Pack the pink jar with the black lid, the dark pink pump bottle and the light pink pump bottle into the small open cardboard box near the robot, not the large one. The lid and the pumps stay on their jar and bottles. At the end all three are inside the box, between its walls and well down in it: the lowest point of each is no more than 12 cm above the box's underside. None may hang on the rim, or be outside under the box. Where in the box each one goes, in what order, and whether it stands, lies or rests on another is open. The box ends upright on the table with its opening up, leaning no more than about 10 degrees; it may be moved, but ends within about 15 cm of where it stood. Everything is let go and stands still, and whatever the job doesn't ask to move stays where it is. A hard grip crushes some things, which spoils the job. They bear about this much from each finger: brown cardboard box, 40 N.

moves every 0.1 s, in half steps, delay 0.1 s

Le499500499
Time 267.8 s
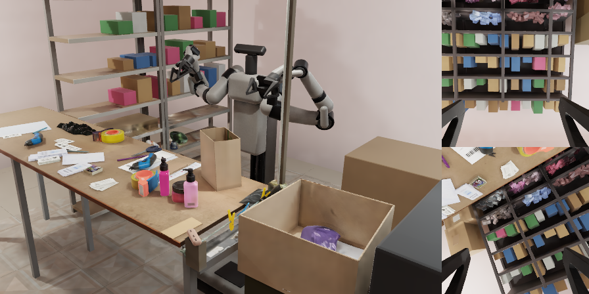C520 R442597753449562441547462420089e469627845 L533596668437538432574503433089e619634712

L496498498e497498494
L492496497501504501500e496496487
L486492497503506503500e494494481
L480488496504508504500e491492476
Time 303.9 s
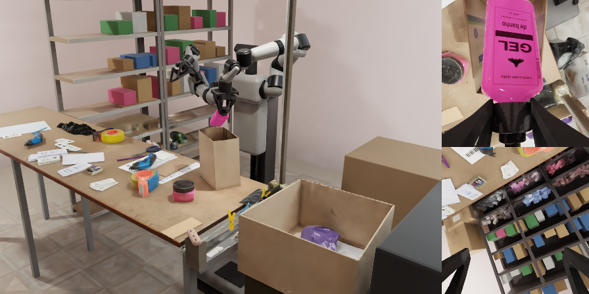C520 R442597753449562441547462420089e469627845 L501617675495599512592499540034e583550710

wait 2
L494522511506502503490
L488544522510502505490
L488566516508502503490
L495578507
L500576500
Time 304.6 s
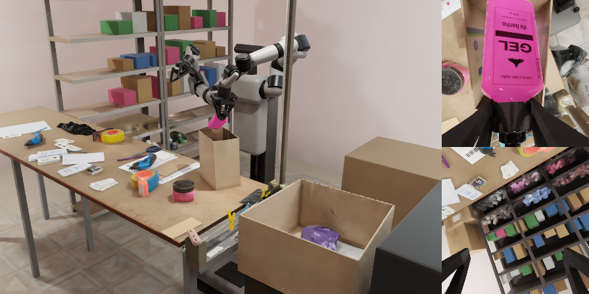C520 R442597753449562441547462420089e469627845 L500625677493598516592500540034e582551708

L497574503
L496576501
L499574501
L500576503
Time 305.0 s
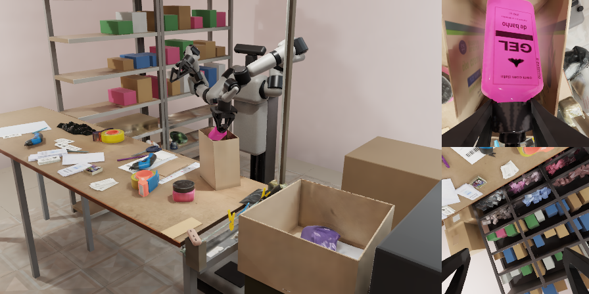C520 R442597753449562441547462420089e469627845 L500639677493598516592500540034e579553704

L499578501
L498572504
L498570504
L499572501
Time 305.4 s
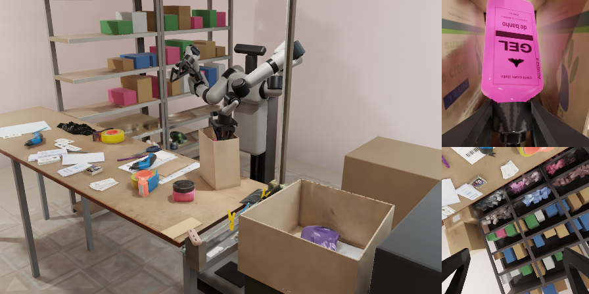C520 R442597753449562441547462420089e469627845 L500653677493598517591500540034e575557699

L499566501
L501558501499502499490
L500552494490500495490
L500548494486500494490
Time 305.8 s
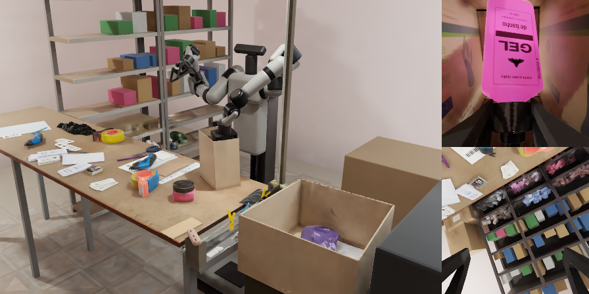C520 R442597753449562441547462420089e469627845 L501664677494599515592499540034e571560695

L496532501490502498490e489516485
L497526503493502498490e496516484
L503532503493502498490
L507534496492502497490
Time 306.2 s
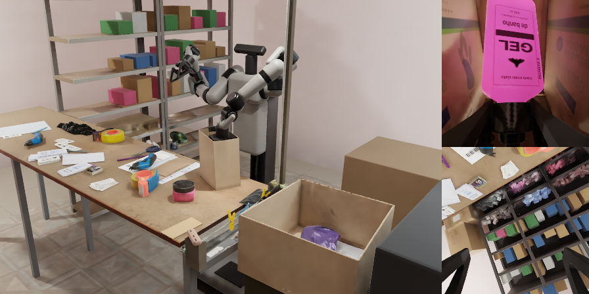C520 R442597753449562441547462420089e469627845 L499669677496600508592500540034e568562693

L506532497493502495490
L504528502
L506526503496502496490
L507528502493500495490
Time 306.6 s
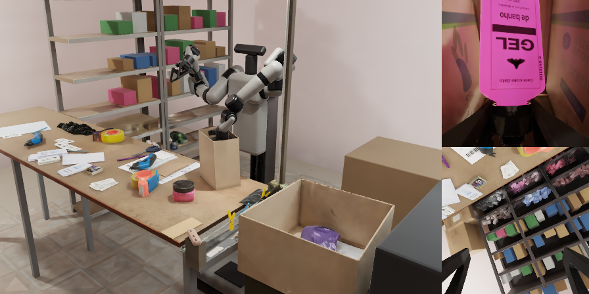C520 R442597753449562441547462420089e469627845 L499672676498600504592500540034e566563692

L507528502494502497490e494516487
L506522503e501516486
L505518509501502499516
L506512503500500497516
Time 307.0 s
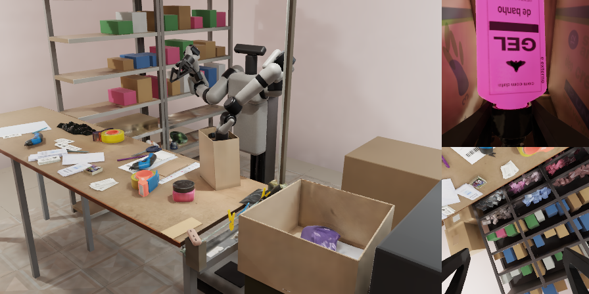C520 R442597753449562441547462420089e469627845 L499675675499600501592500540035e565565691

L504510504499500499512
L501508504
L503508506
L501506501
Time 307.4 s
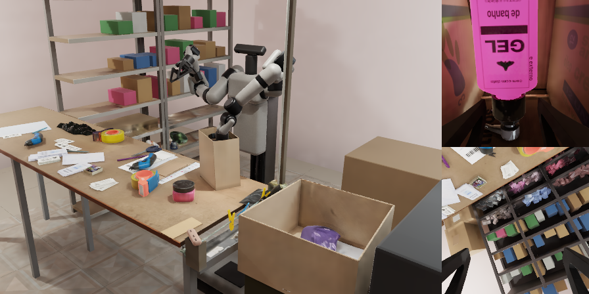C520 R442597753449562441547462420089e469627845 L500675675500600500591500540048e565565691

L501504501
hold
hold
hold
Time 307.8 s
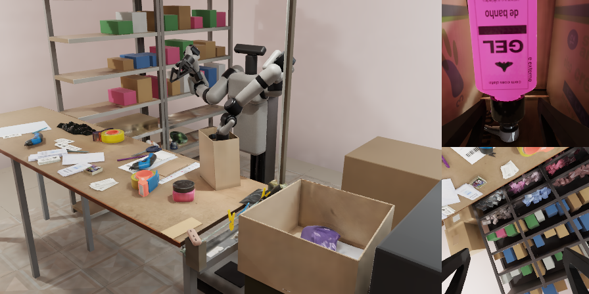C520 R442597753449562441547462420089e469627845 L500676676500600500592500540048e565565691

hold
L500476500
L500452500
L499418499
L497396494
L493384498
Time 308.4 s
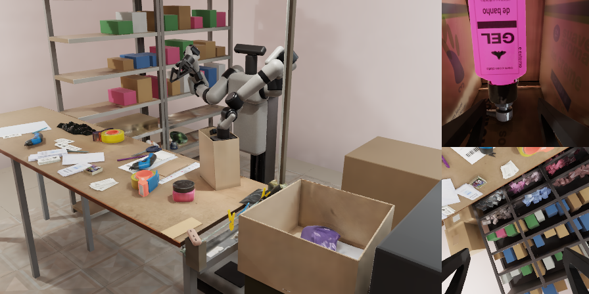C520 R442597753449562441547462420089e469627845 L502667676502600500592498540048e569561694

L497384497
L499386499
L494386497
L467408479501506501540
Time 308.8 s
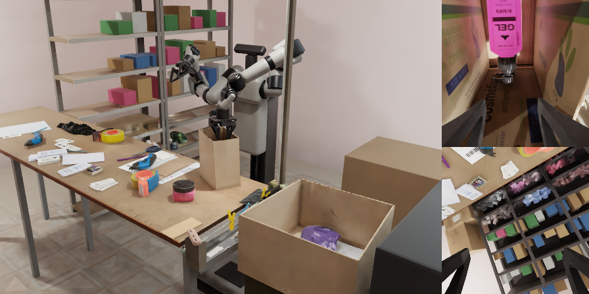C520 R442597753449562441547462420089e469627845 L501645676502600500592499540048e575554701

L443428458501510501540
L436464456500512500526
L441492467503514497507
L446498471503512497500
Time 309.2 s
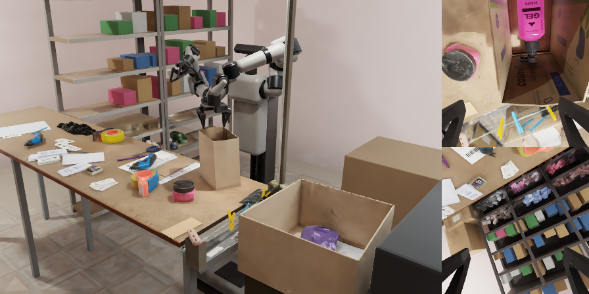C520 R442597753449562441547462420089e469627845 L489632668499600499594501534088e571554701

L446500465501512499500
L441500465501514499500
L442506469503514497500
L449526471502514496500
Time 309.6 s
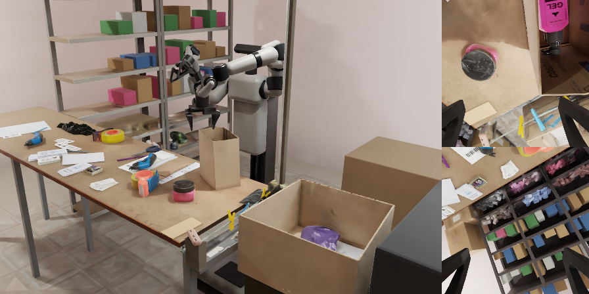C520 R442597753449562441547462420089e469627845 L478631660499600500597501526089e560559695

L452540474500516497500
L457544477501516499500
L464552481503514497500
L470560484501514499500
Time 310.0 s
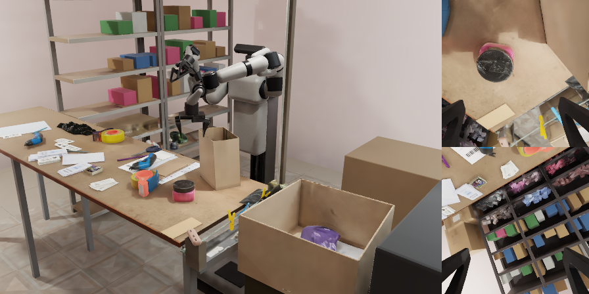C520 R442597753449562441547462420089e469627845 L468639654500600499599500516089e549566691

L475566490501514499500
L479566495503514500500
L483566494501514501500
L487568495501512501500
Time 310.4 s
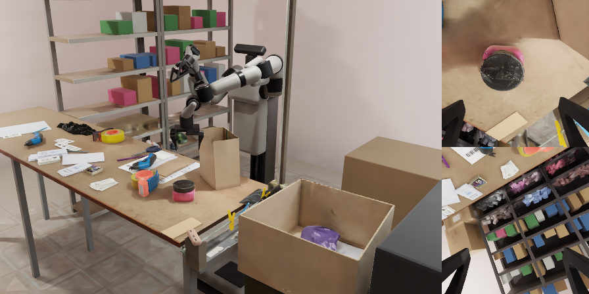C520 R442597753449562441547462420089e469627845 L464652651501600499600499506089e541575688

L489568497503510500500
L490558498503510500500
L492550500501508501500
L494534500
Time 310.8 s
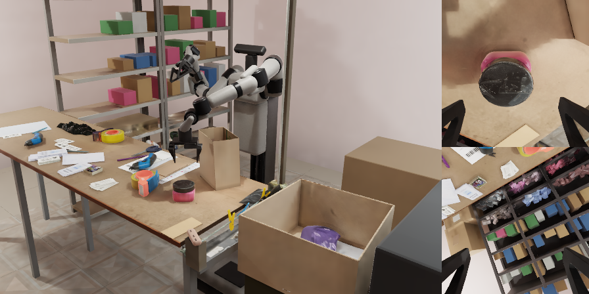C520 R442597753449562441547462420089e469627845 L462665650501600500600499499089e537583686

L493524498500504500500
L494520497500506500500
L494522500e495520494
L496518501
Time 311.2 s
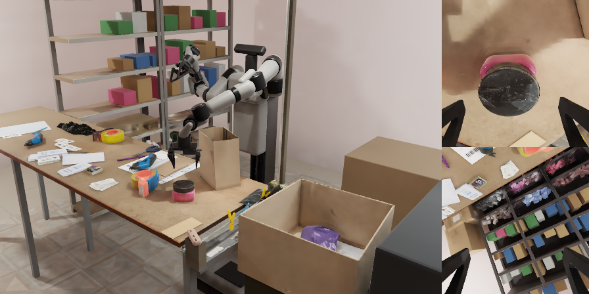C520 R442597753449562441547462420089e469627845 L461671650501600499600499495089e535587686

L499516499501502501500
L500510497
L497508500
L496508498500502500500
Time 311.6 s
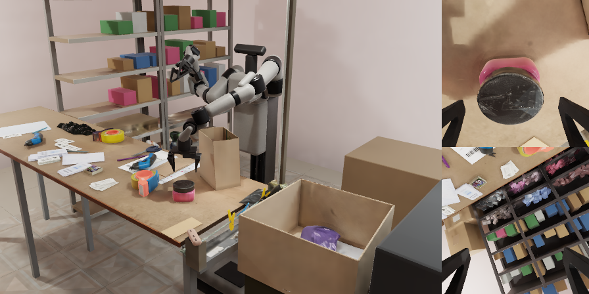C520 R442597753449562441547462420089e469627845 L461674650501600500600499494089e534589685

L497512497
L497506500
hold
L499496499
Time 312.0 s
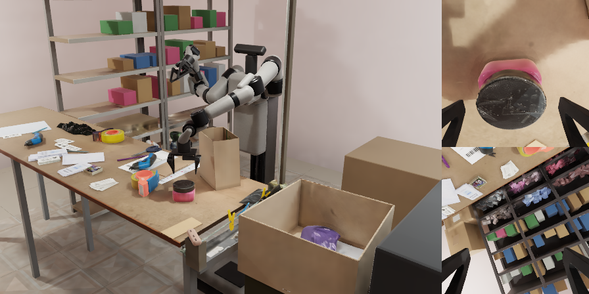C520 R442597753449562441547462420089e469627845 L461676650501600500600499493089e533590685

L499496499
L499496499
L499496499
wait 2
L500516497
L500536497500502500500
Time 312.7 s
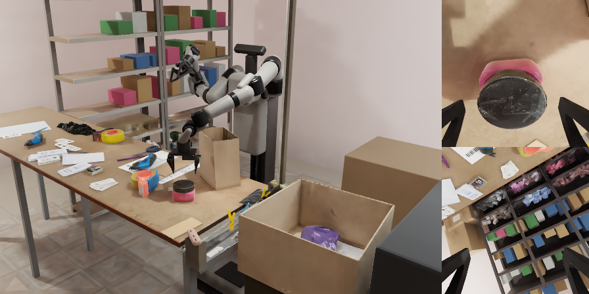C520 R442597753449562441547462420089e469627845 L460676649500600500600500493089e533591685

L501552501
L500552508
L497534506
L497526503
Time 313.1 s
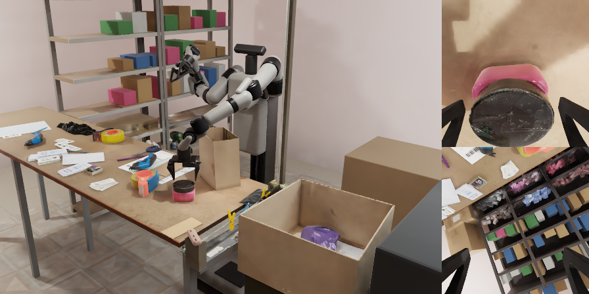C520 R442597753449562441547462420089e469627845 L460684649501600500600499492089e531595686

L499524499
L500520500
L500514497
L498506491
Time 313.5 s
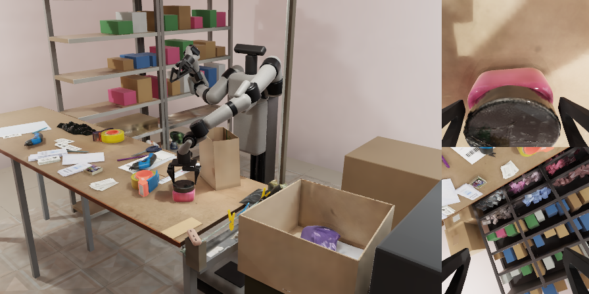C520 R442597753449562441547462420089e469627845 L460687648501600500600499493089e529598686

L498506491
L499506493
L499506493
L500506492
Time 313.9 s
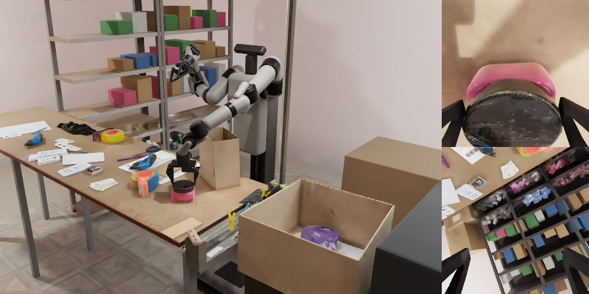C520 R442597753449562441547462420089e469627845 L460688646500600499600500492089e527599687

L501506499
L503506503
L503504503501500499460
L503504503501500499460
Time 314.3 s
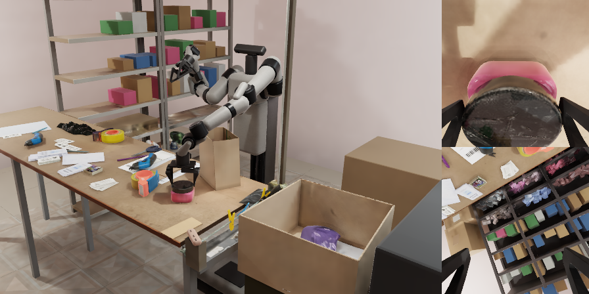C520 R442597753449562441547462420089e469627845 L459688644499600500600501492088e525600688

L503506503501500499460
L503506503501500499460
L503506503500500497460
L503506503
